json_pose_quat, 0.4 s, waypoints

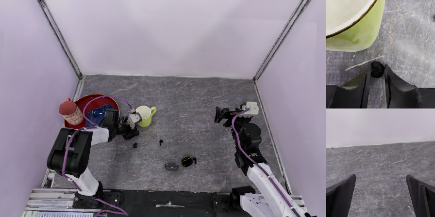R 346 -256 251, 100 6 -2, 6 -99 -13, 84. L 337 164 20, 40 -69 -60, -86 -51 2, 20. Camera -101 24 939, 54 0 -84, 2 -100 1
{"right": {"position": [0.346, -0.256, 0.251], "rotation": [0.065, -0.712, 0.025, -0.699], "gripper": 0.084}, "left": {"position": [0.337, 0.164, 0.020], "rotation": [0.230, 0.780, -0.438, 0.383], "gripper": 0.020}}

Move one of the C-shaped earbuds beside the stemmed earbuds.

{"left": {"position": [0.301, 0.146, 0.112], "rotation": [0.157, 0.871, -0.269, 0.380], "gripper": 0.014}}
